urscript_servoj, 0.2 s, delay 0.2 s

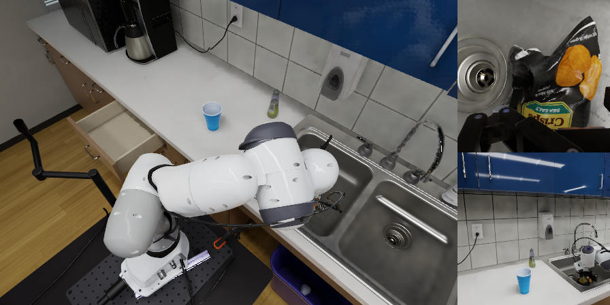R joints -55 57 32 -113 -120 147 -40, 555 -221 100, 32 -37 -87, -90 -40 -16, 87. Camera -82 -357 1137, 45 42 -79, 68 -73 0
servoj([-0.9567, 0.9974, 0.5502, -1.9761, -2.0988, 2.5572, -0.6965])
rq_move(0)

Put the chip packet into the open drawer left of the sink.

servoj([-0.9523, 1.0420, 0.5445, -1.9340, -2.1189, 2.5814, -0.7069])
rq_move(1)
